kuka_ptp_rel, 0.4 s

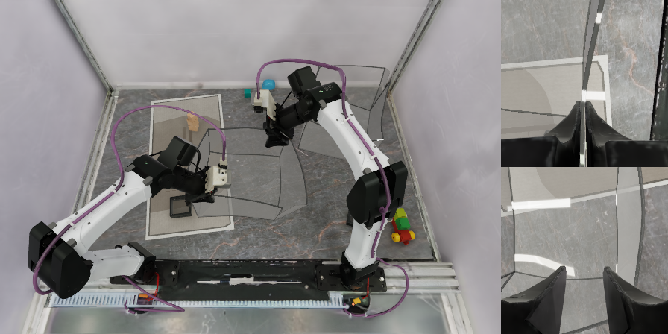R joints 23 107 108 -65 -41 -54, 348 -51 221, 3 74 -67, 100 -4 0, 38. L joints -33 69 56 -49 32 45, 184 105 149, 4 -66 -75, -100 -7 1, 2. Camera -167 -24 966, 49 2 -87, 3 -100 -1

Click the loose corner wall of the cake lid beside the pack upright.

R: PTP_REL {A1 -2.67, A2 -8.41, A3 -9.40, A4 -2.26, A5 -1.70, A6 -4.15}
L: GRIP(0.0)
